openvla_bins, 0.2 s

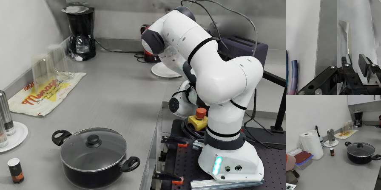R 389 124 1599, 74 23 64, -13 97 -19, 21. Camera 834, 0 -87 -50

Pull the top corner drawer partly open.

128 128 128 128 128 128 58
